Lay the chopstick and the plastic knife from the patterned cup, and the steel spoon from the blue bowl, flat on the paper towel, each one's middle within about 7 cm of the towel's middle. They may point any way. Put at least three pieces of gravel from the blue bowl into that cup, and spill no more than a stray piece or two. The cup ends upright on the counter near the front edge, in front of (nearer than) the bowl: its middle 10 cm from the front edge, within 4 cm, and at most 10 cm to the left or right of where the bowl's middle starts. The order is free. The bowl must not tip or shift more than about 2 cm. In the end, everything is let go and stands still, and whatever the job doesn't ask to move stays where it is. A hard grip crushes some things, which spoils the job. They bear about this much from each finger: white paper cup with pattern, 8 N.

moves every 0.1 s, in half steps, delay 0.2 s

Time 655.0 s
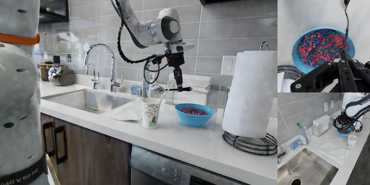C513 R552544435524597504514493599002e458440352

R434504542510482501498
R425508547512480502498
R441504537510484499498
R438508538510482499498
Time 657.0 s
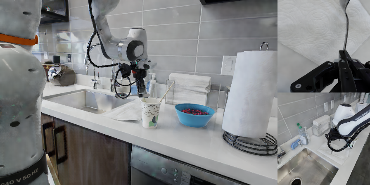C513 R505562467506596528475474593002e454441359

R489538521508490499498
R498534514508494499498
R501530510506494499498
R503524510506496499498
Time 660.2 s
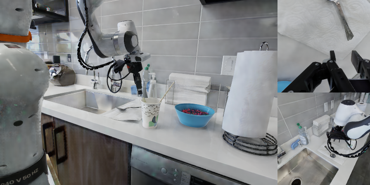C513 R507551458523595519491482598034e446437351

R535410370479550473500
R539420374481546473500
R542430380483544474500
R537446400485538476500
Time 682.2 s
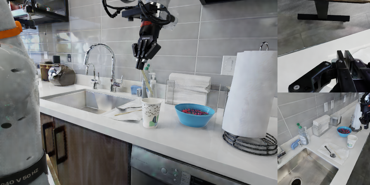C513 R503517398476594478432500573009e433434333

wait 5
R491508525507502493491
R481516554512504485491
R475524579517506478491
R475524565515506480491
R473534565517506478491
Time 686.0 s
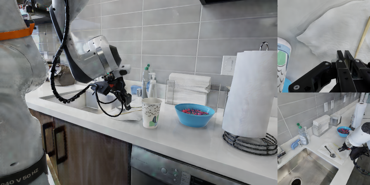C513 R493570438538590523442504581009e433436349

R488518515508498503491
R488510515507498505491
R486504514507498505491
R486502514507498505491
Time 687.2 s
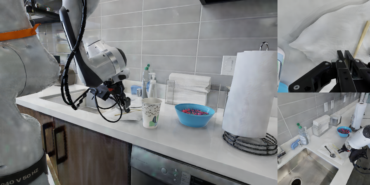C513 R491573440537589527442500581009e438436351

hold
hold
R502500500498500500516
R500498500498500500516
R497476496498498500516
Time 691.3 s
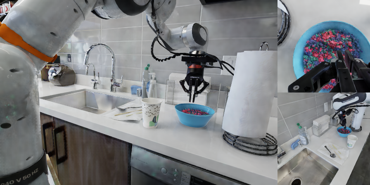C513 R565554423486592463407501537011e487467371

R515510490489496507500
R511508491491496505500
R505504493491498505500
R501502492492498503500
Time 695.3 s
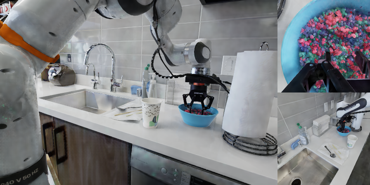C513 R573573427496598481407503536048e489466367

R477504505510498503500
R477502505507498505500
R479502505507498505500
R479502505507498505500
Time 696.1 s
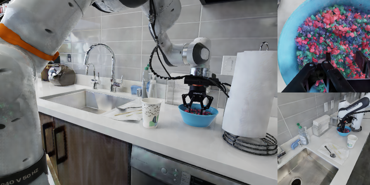C513 R572573428498599488406502535048e487463364

R490502503
R494502503
hold
hold
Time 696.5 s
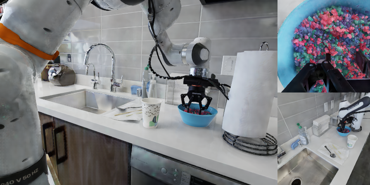C513 R570573428496599490406500535048e487462363

hold
R500500500500502500460
R500500500500502500460
R502500498500500500460
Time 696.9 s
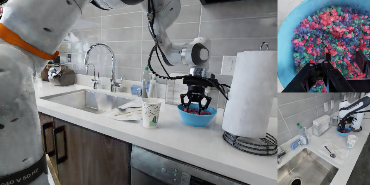C513 R570573429496599490406500535046e487461363

R502504498500500500466
R502488498500504500476
R502472498502508498477
R502436498504514497477
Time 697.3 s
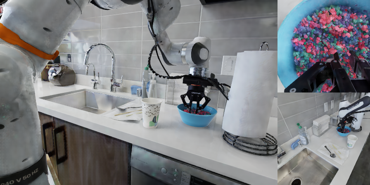C513 R569572429496599491406500535023e487461363

R504400497507520495477
R493370489507526493490
R476354481509530493490
R459366472507528495490
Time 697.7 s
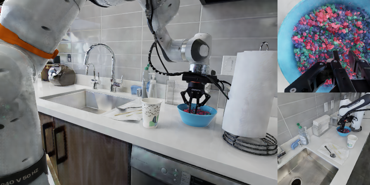C513 R569567430497600494408499540023e484459362

R448384469505526495490
R454416470503520496490
R463442475500516498490
R479464479498510498490
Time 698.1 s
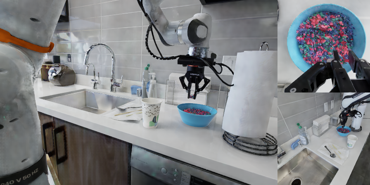C513 R564548429499600500414499551023e475449357

R492478485498508500490
R501482490498506500490
R507482493
R509482495
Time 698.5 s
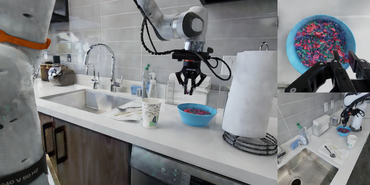C513 R561546427499600500415499553023e471446354

R509480495
R506482497
R506484499
R504488501
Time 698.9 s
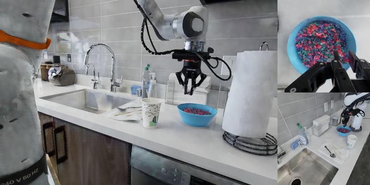C513 R561545426499600500416499555023e471446354

R504494501
hold
R504502499
R504504501
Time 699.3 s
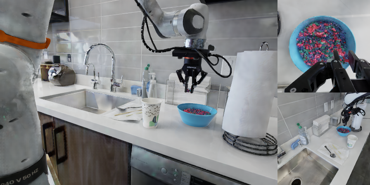C513 R561543426499600500417499555023e470445354

R504504501
R504504501
R504504501
R504504501
R504504501
R504504501
R502502502
R502502502
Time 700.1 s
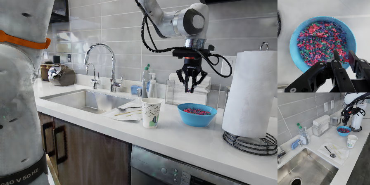C513 R561543426499600500417500555023e471446354

hold
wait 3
R471500490500504498490
R442500482500510498490
R428500476500510498490
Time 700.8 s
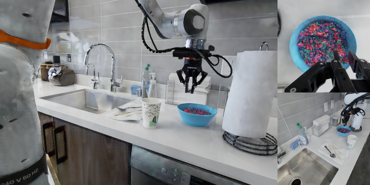C513 R561544426499600499417500555023e471446354

R409496468502512498490
R400494463503514496490
R404494465504514497490
R398494464506516497490
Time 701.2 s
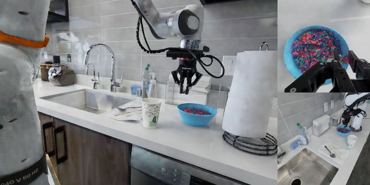C513 R554544424498600497419500559023e466443352

R394496466507516495490
R402496467509514495490
R398498466509516495490
R394498466508516497490
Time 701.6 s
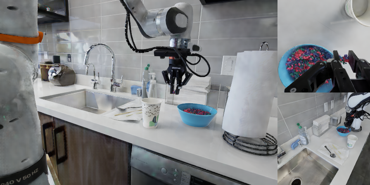C513 R542544420498600496423501564023e457439348

R402498467508516497490
R402506467509516495490
R400512467509516495490
R421512473509512495490
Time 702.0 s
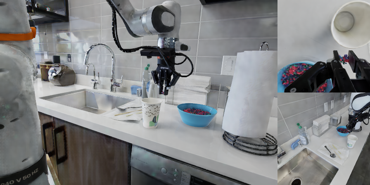C513 R529544417498600496428501569023e447436344

R444530480508508497490
R465548487508506497490
R481558493508506497490
R486560496508504497490
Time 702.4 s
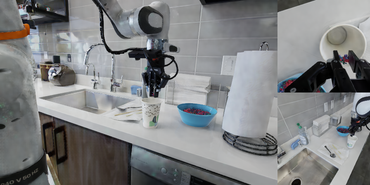C513 R519547413499600496431502572023e439434340

R490546501508504499490
R492532503506502499490
R493518505506502499490
R495510505506502499490
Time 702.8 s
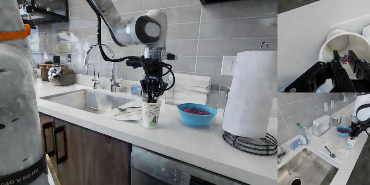C513 R518554412499600497432502573023e440434341

R495506505506502497514
R495506505506502497509
R495478505506502499509
R492450503
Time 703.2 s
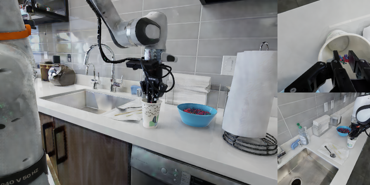C513 R518555412499600498432501573030e440434341

R494432501
R492422499
R489432494
R489446492
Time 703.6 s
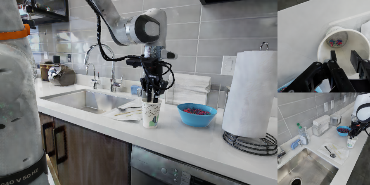C513 R519550414501600499432501574031e438434340

R489466492
R489478492
R491486495
R491488495
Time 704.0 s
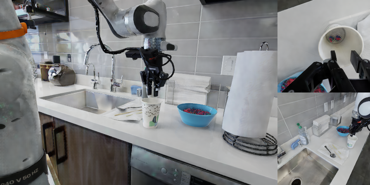C513 R519545413502600500432502574031e435434338

R491488495
R491488495
R493488495
R494490497
R496494497
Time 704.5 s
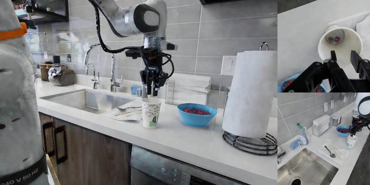C513 R518544413500600499433501574031e435434338

hold
hold
hold
hold
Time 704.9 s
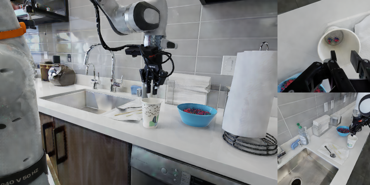C513 R517543413499600500432500574031e434434337

R529502506498494500511
R559502514498488500511
R586504521496482501508
R582508519496484501500
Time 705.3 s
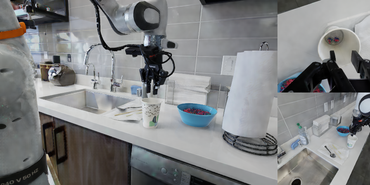C513 R518543413500600500431500572038e435434338

R592514520494482503500
R600518521492480503500
R610516523492478501500
R594514521492484501500
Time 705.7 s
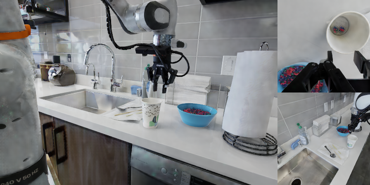C513 R527542416499600501425498566043e443435341

R596518521492484501500
R600522521492480501500
R610524523492478501500
R592522518492482501500
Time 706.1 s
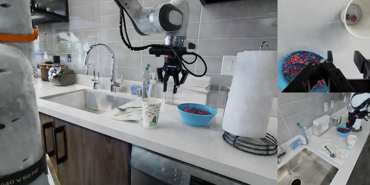C513 R539542418498600499420499559043e453437346

R596530519492482501500
R600536521492480501500
R604538522492480501500
R590536518494484501500
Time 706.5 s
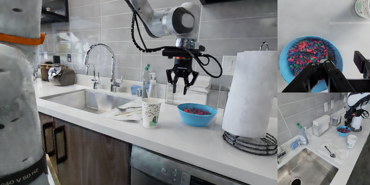C513 R550544421497600497414499551043e463441351

R582540517494486501500
R571542513494486499500
R563540510494488499500
R555538509494490499500
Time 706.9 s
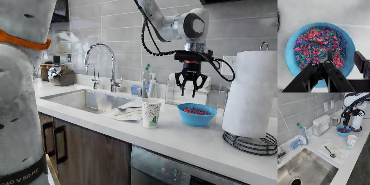C513 R560548424496600495410499544043e472447355

R550532507494492499500
R544528504496492499500
R540526501496494497500
R538524501496494497500
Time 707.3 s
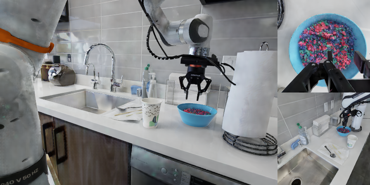C513 R565552425496600494408498539043e477451358

R536524499496494497500
R536524499496494497500
R533522498496496499500
R527520495
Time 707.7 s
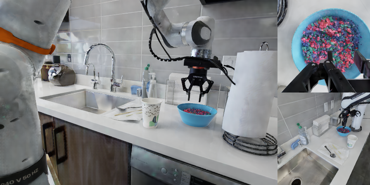C513 R568554426496600494407498536043e480453359

R525518495
R521516495
R519514494
R519512494
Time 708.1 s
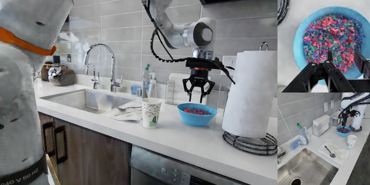C513 R570555427495600494406498535043e482455360

R515512496
R510510499
R504506503
R499500504
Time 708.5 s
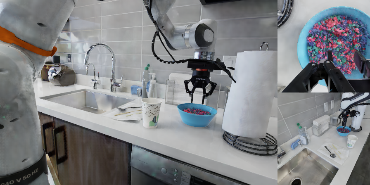C513 R572556425496600492406499535043e483456360

R497498504
R498496502
R498498500
hold
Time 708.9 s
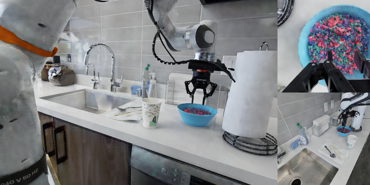C513 R572557426496600492406499534043e484457360

hold
hold
hold
hold
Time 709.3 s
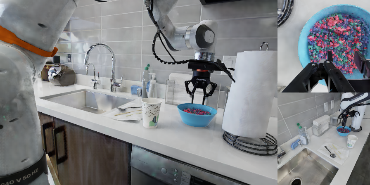C513 R572556426496600492406499535043e484457360

hold
R497526496502500498500
R495548493
R495562491504500497500
R499566496507500495500
R500552498507500495500
R502542500507500495500
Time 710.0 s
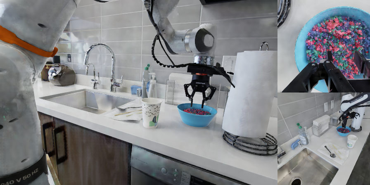C513 R571563425496600492406499535043e484457360

R502534502505500495500
R504530503505500495500
R503528504505500495500
R506528503
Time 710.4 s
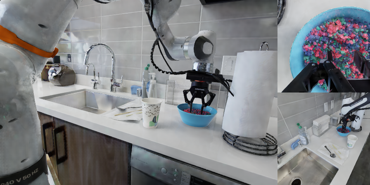C513 R571567424496600493406499535043e485458360

R506528503
R506528503
R506524503
R506518503
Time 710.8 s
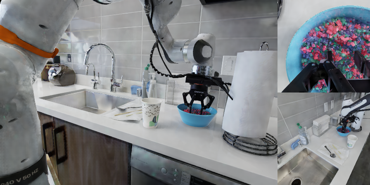C513 R570570424496600494406499535043e485458360

R508514503
R508510503
R508510503
R508510503
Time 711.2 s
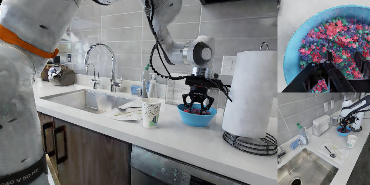C513 R570572424496600494406499535043e486459360

R508510503
R504508501
R502506498
hold
R501502496
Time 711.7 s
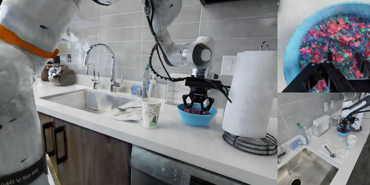C513 R571573425498600495406500535043e486459360

R499502496
R499502496
R499502496
R499502496
R499500496
R499500496
R497500496
R496500497
R496500497498500502460
R496500497498500502460
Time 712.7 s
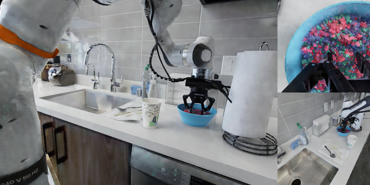C513 R572573425499600496406500535043e486459360

R496500499498498502461
R494502501500498502471
R492488503500502502481
R492472501500506502491
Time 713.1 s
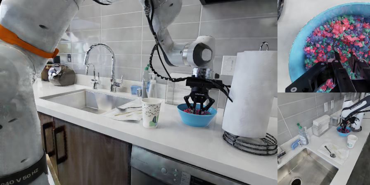C513 R572572425499600496407501535010e486458360

R494436499502514502500
R494400499504520501500
R482366498506524501500
R466346499508528499500
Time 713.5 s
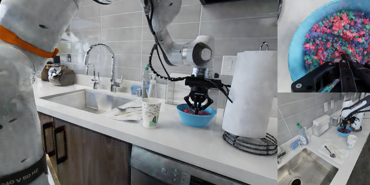C513 R572571424499600495408501538001e485457360

R452358498508526501500
R442378494508524501500
R444412495508518501500
R454436500506512503500
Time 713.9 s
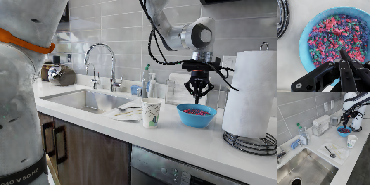C513 R570553423501600497413502549001e478451357

R465458503506508503500
R477470509506504503500
R484478512505504505500
R488478515506502503500
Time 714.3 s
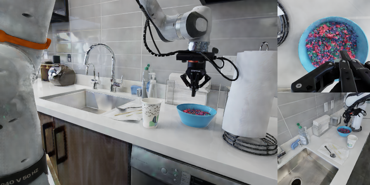C513 R565546421501600498416502554001e471446354

R492476515506502503500
R492476515506502503500
R494476513
R497482510
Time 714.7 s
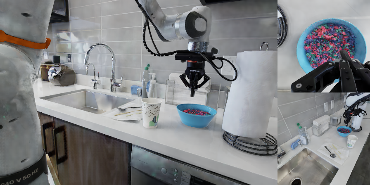C513 R563546421501600498416501555001e471445353

R499490506
R501496504
R504500503
R504502501
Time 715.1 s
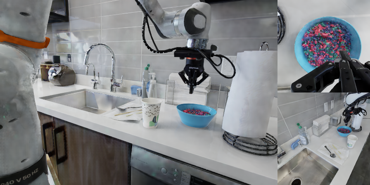C513 R562543423500600500417500555001e470445353

R506504501
R506504501
R506504501
R504504501
R504504503
R502504502
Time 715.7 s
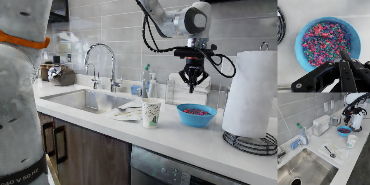C513 R562543423500600500417500556001e470445353

hold
hold
hold
hold
